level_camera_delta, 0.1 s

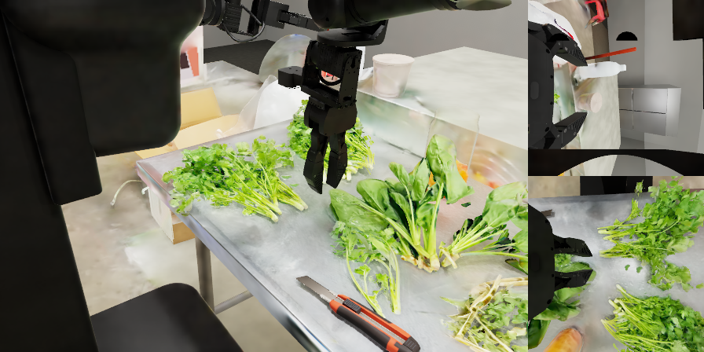R 120 433 754, 0 100 2, 82 -1 58, 34. L 145 205 1169, 87 27 42, 43 0 -90, 108. Camera 496, 0 48 88, 100 0 0

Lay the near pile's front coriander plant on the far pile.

R481502484499496500501 L500500500500500500500
